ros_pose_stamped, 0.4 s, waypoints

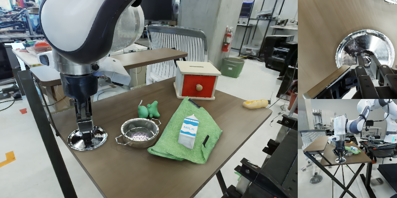R 659 323 19, 0 0 -100, -94 34 0, 18. Camera 280 442 312, 68 -57 -46, -62 -78 5
pose: {position: {x: 0.6593, y: 0.3234, z: 0.0187}, orientation: {x: -0.575, y: 0.818, z: 0.000, w: 0.002}}
gripper: {position: 0.0175}

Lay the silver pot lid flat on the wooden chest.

pose: {position: {x: 0.6513, y: 0.3191, z: 0.0422}, orientation: {x: -0.576, y: 0.818, z: 0.003, w: -0.001}}
gripper: {position: 0.0002}
